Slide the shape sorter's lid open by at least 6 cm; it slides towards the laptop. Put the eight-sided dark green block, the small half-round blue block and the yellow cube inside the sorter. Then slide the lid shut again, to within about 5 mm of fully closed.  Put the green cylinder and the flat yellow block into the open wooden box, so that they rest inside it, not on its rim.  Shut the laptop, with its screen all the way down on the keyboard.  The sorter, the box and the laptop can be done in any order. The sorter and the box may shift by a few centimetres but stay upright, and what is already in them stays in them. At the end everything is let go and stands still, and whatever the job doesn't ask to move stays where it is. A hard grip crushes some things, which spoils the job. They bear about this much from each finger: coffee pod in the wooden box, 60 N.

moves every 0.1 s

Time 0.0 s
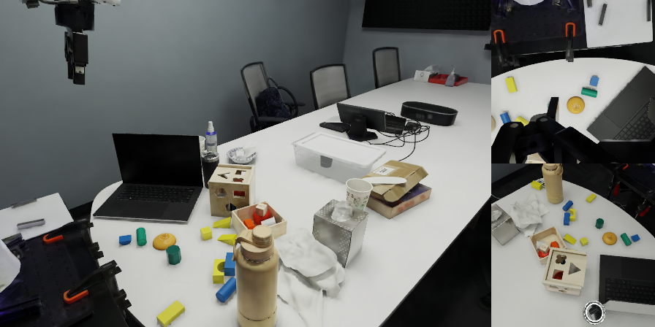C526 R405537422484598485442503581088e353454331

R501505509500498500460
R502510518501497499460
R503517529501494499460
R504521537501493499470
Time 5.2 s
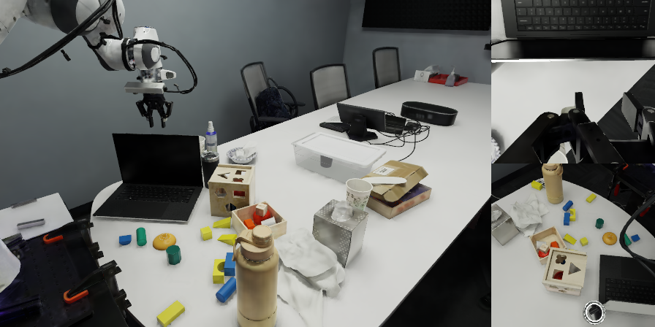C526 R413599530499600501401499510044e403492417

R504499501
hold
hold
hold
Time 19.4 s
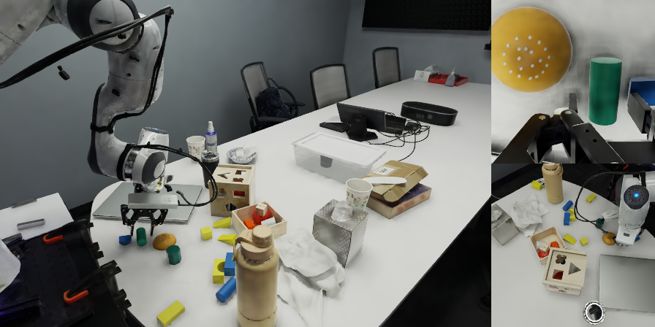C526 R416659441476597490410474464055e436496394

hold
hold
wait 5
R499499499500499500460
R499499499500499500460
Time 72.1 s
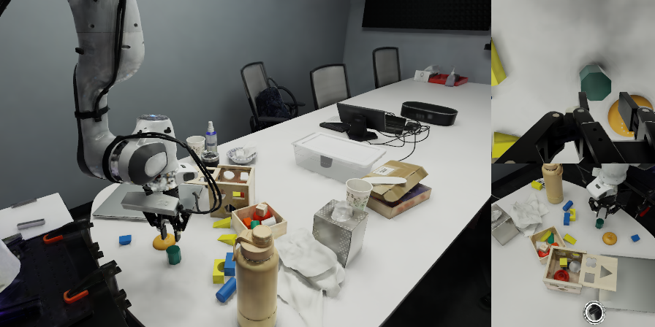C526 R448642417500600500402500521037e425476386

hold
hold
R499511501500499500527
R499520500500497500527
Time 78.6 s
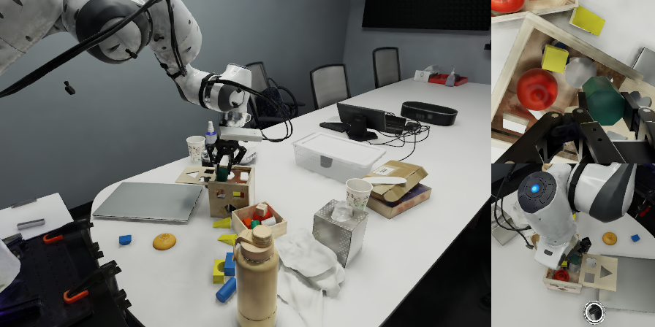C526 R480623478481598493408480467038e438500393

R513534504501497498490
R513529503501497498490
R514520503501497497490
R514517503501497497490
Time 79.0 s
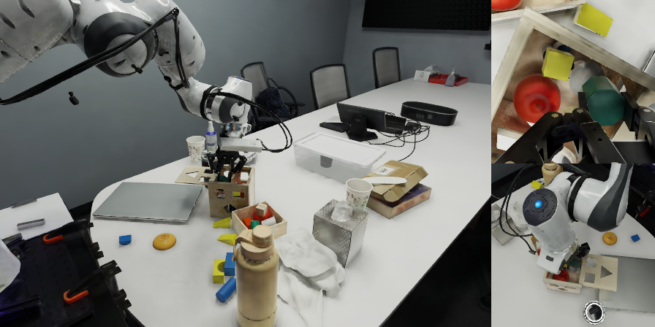C526 R480632478481598493408480468038e440506395

R513514503501497497490
R512514503501497497490
R512514502501497497490
R512514502501497497490
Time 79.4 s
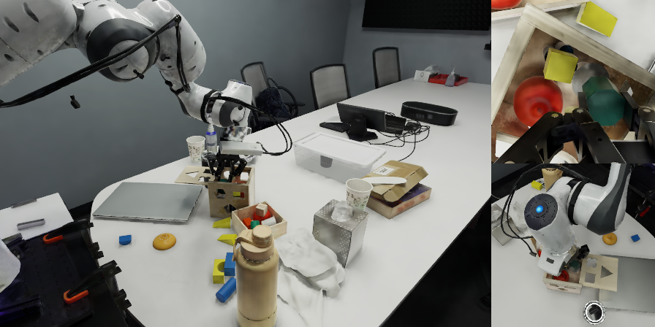C526 R480635479481598493408480468038e440508395

R512514502501497497490
R512514502501497497490
R512511502501497497490
R512508502501497497490
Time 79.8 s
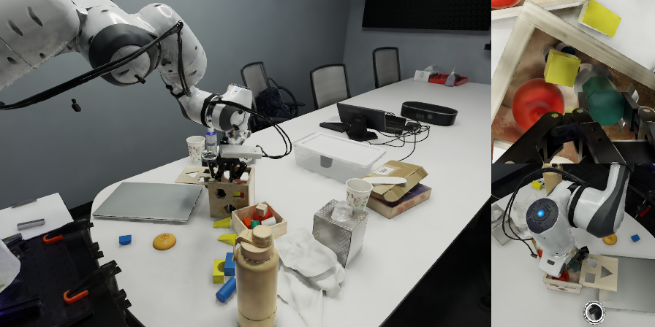C526 R480638479481598493408480468038e440510396

R512505501501497497490
R512504501501497497490
R510503501501497498490
R506502501
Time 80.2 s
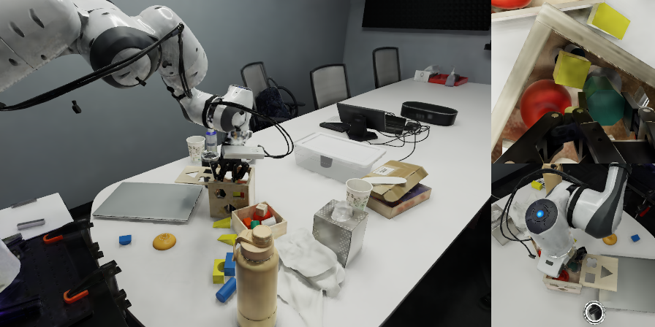C526 R482639479483598494408482465038e440511396

R503502501
hold
hold
hold
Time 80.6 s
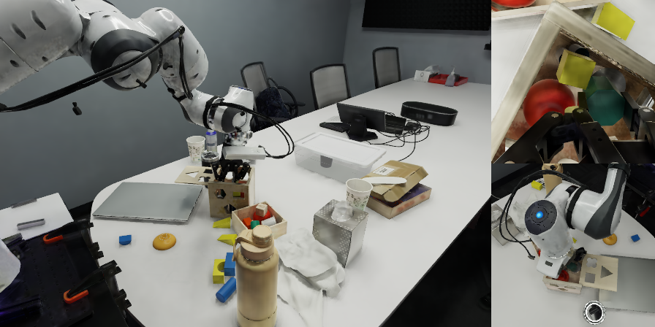C526 R483640479484598494408483464038e440512396

hold
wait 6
R499499499500500500514
R499499499500500500508
R499499499500500500508
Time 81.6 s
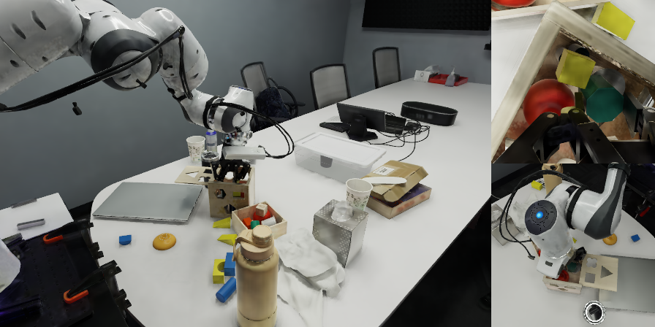C526 R483640479484598494408483464045e440512396

hold
R499486499
R499474499
R495456497
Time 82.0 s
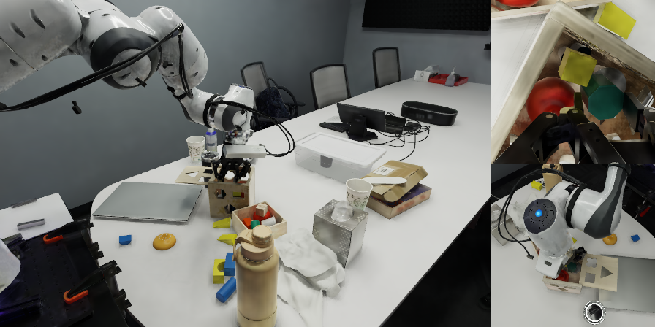C526 R484637480485599494408484464046e440510396

R489441493
R476441485499503502500
R466446477498506503500
R456461470497512502500
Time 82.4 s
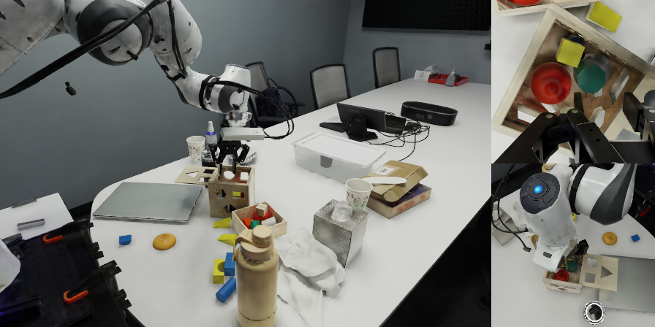C526 R482623480486599496407486465046e438499393

R449473466497518501500
R445485465497522500500
R444492465498525500500
R445498464498527499500
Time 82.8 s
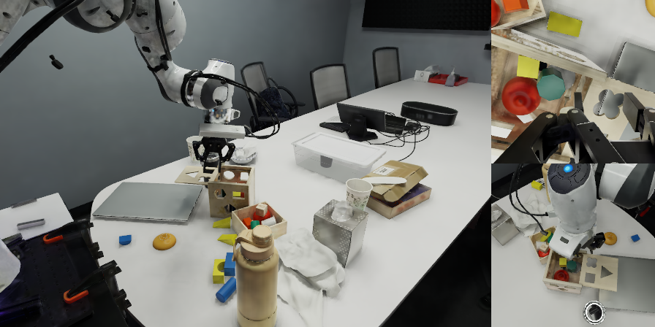C526 R469620474486599496403486483046e433487389

R448501464498529498500
R450503464497530498500
R452504465496530498500
R453505467496530498500
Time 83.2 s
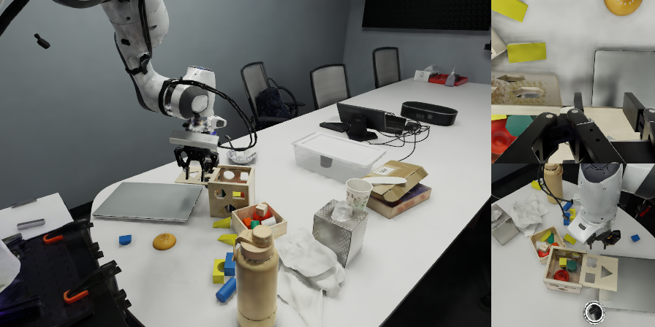C526 R457623466487599498401487510046e428480387

R454505470496531497500
R455505471496531497500
R456505471496531498500
R456505472496531498500
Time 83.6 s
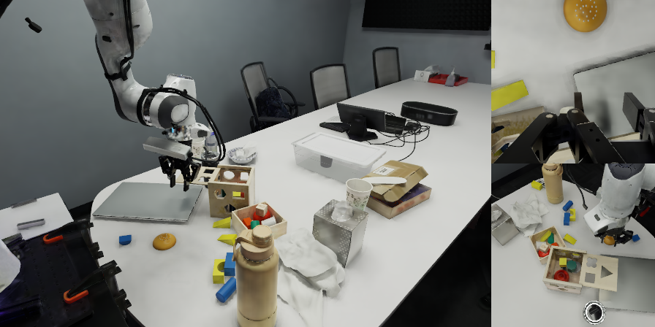C526 R445628459489599498408490537046e423476388

R457506472496531498500
R457506472496531499500
R457506472495530499500
R458507472495530499500
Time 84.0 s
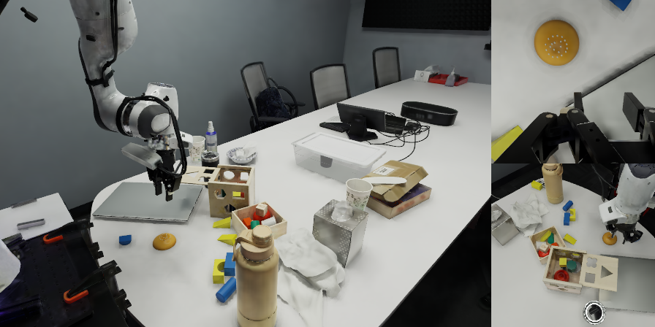C526 R434632452489599497421493561046e418474391

R458508472495530499500
R457509473496530499500
R457510473496530500500
R458512473496529500500
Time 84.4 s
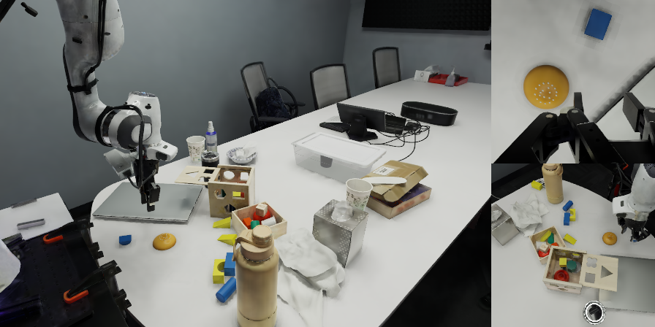C526 R423636447489599497438496578046e414473394

R461513474496527500500
R471509480496521500500
R475511483497517501500
R480512486497515501500
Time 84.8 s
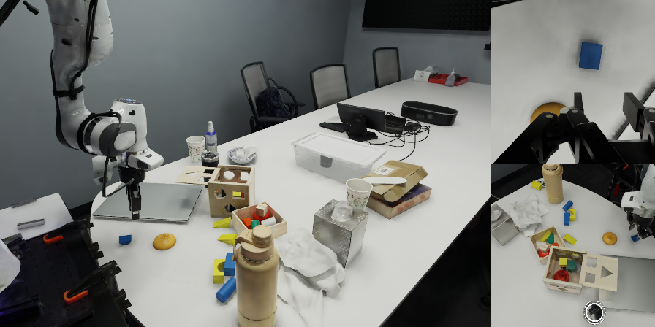C526 R414640441488599496456498590046e410474398

R482514487498514501500
R483514488498512501500
R485512490498510501500
R487511492498508501500
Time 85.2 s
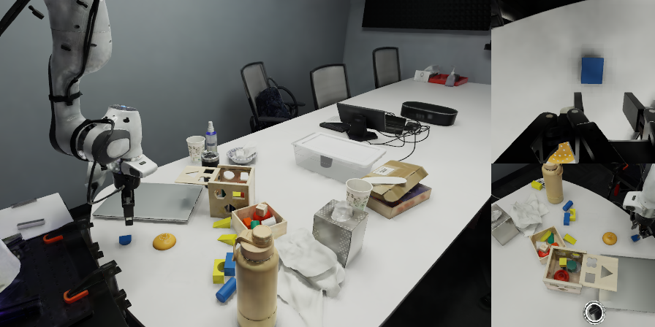C526 R410643438487599496464499593046e410476400

R490510494498506500500
R491510494499505500500
R491510494499504500500
R491511494499504501500
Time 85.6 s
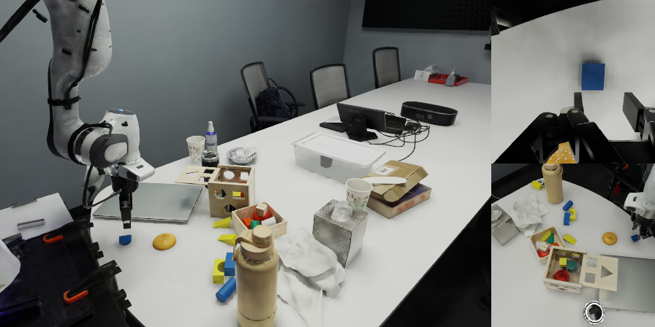C526 R409646438487599496465499594046e410478402

R493508494499504501500
R494506495499504501500
R495503496499503500500
R496502497499503500500
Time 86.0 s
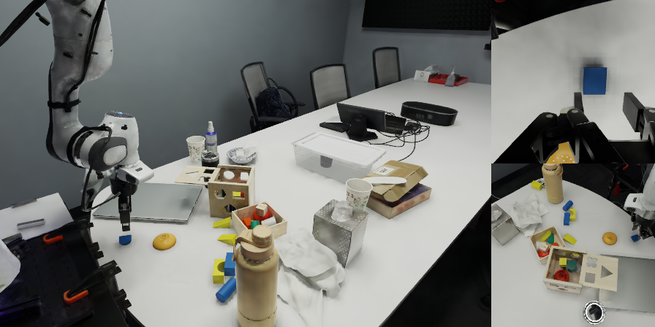C526 R408647437487599497466499594046e410479403

R496502497499503500500
R496502497498503501500
R496501497499503501500
R497501497
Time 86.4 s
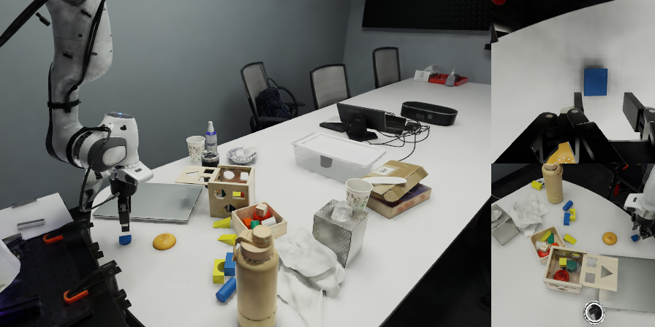C526 R408647437487599496467499595046e410479404

R497500498
R497500499
R498499501
R498499501
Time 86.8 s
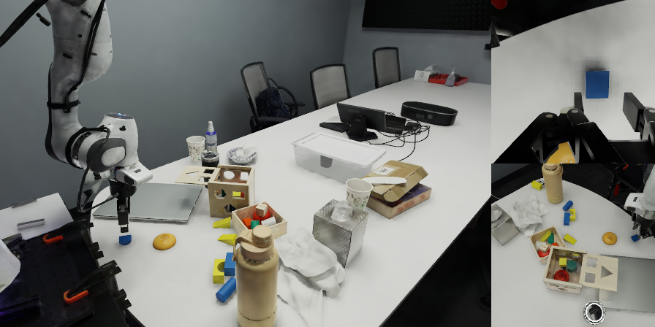C526 R407648436487599496468500595046e410479404

hold
hold
hold
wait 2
R499510500500500500509
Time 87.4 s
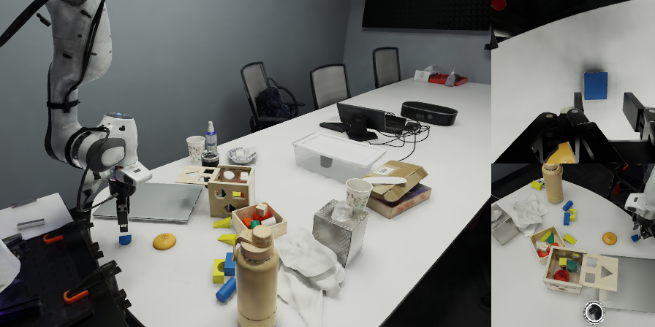C526 R407648436487599496468500595047e410480404

R498519499500499500510
R497526499500499500507
R499524501
R501524503
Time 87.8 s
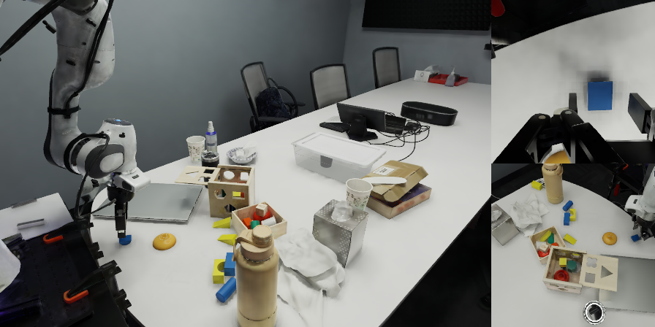C526 R405652435485599496469499595055e412483406

R503522504
R504520504
R504519504
R504518504500498498500
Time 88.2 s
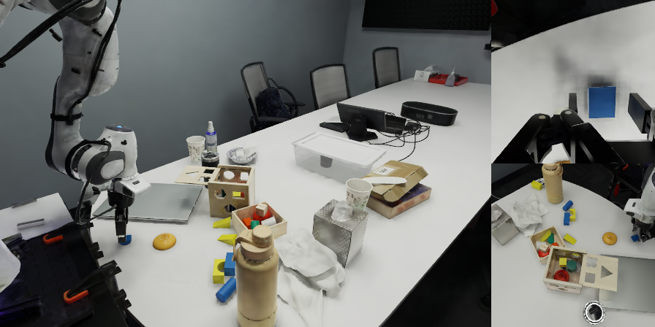C526 R404656435485599496469499595055e413487409

R504517504500498498500
R504516503500498498500
R504515503
R504512503
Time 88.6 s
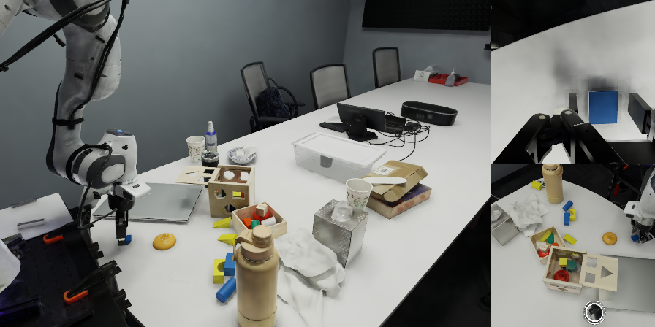C526 R404659435485599496469499595055e413490410

R505510503
R505507503
R506506503
R506505503
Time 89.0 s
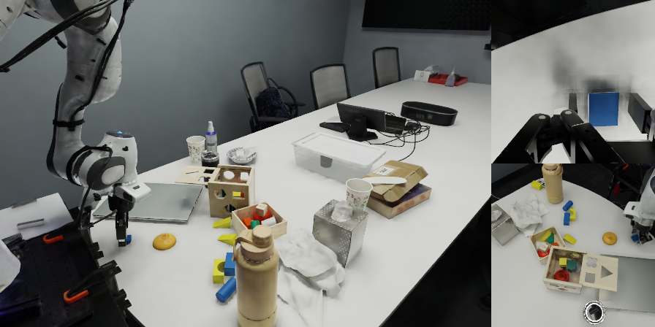C526 R404660435485599496469499595055e413491411

R505505503
R504505502
R502504501
R501503500
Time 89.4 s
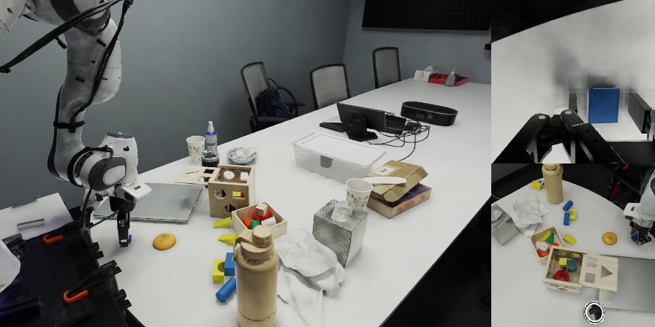C526 R405661436487599496467500595055e412492412

hold
hold
hold
hold
hold
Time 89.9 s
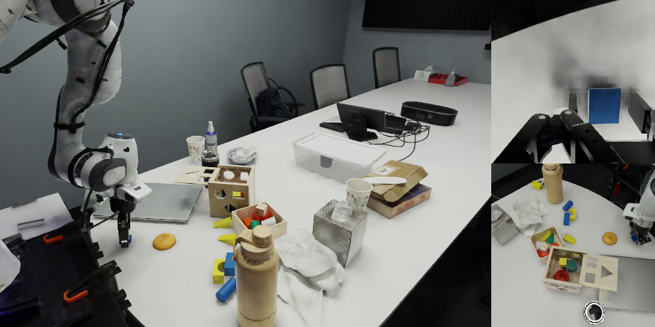C526 R405661436487599496467500595055e412492413

R500499500500500500460
R500498500500500500460
R500498500500500500460
R500498500500500500460
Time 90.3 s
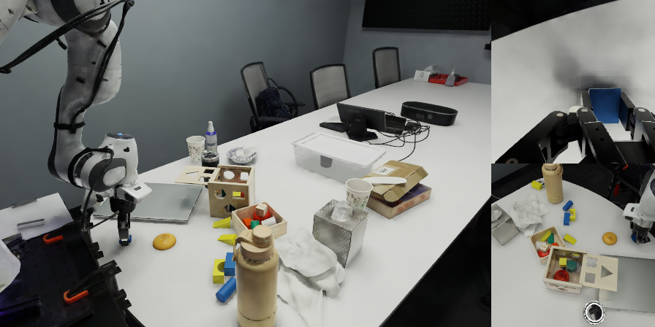C526 R405661436487599496467500595030e412492413

R500498500500500500469
R500498500500500500471
R501487500500500500471
R502476501500500500471
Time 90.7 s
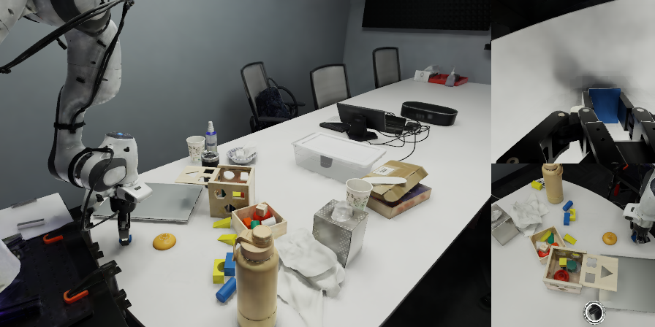C526 R405661436487599496467500595029e412491412

R508465503
R512457503
R518455504498498501490
R524455506498497502490
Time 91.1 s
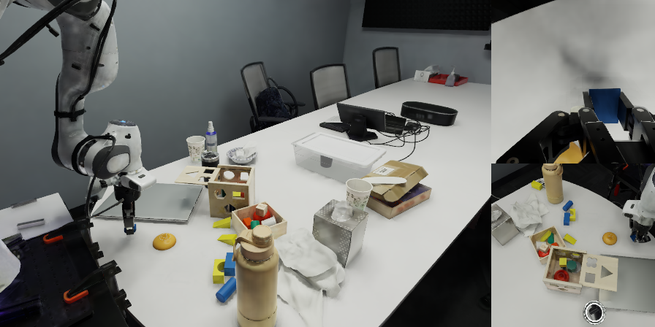C526 R410652440488599497467499595029e411484408

R529459508498496502490
R532463510498495503490
R535467512498494502490
R536471515498494502490
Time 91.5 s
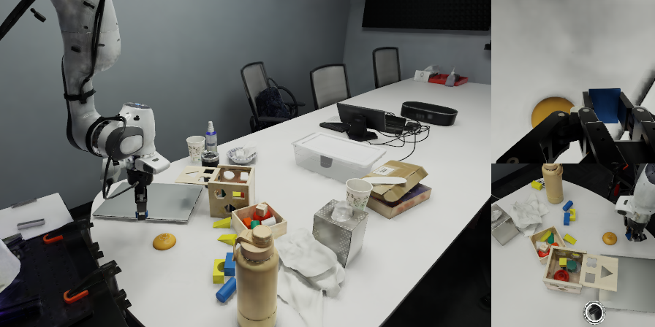C526 R420642444488599496465499594029e412477400

R537474516498493502490
R537476517498493502490
R538477518498493502490
R539478518498493502490
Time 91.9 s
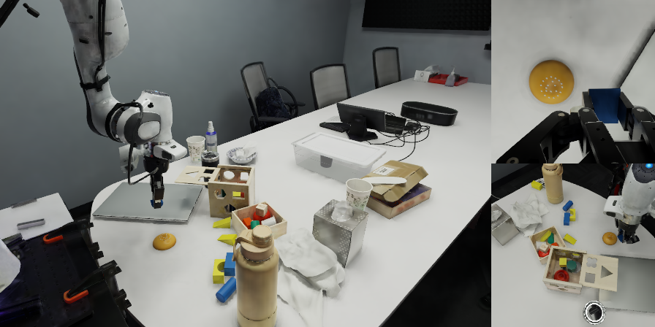C526 R431635451487599496460499592029e414475396

R540479518498493502490
R540479518498492502490
R540480518498492502490
R541481518498492502490
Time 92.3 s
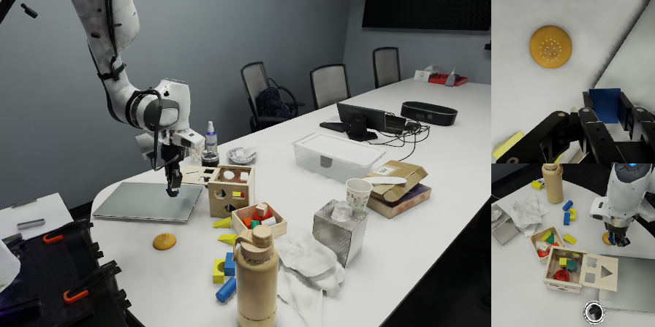C526 R443629457487599495455499589029e416475394

R541482519497493502490
R541484519497493502490
R542486520497493502490
R543489520498493502490
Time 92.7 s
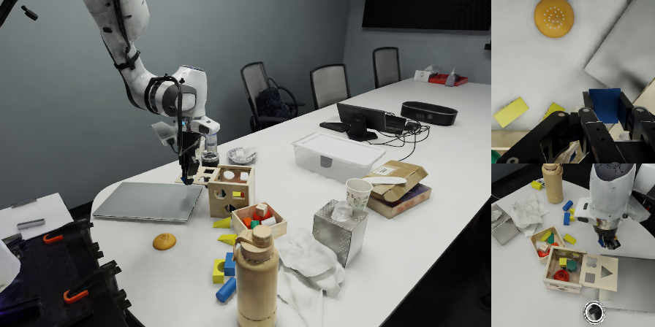C526 R454622463487599494451499587029e418476394

R544491520498493502490
R545492520498493501490
R545494521497493501490
R546495522497493501490
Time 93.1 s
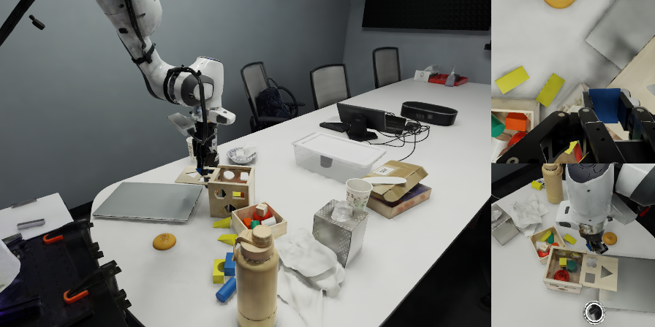C526 R465617469487599493446499584029e421480395

R547500522497494502490
R549505522497494502490
R543513517497495501490
R537519514497496501490
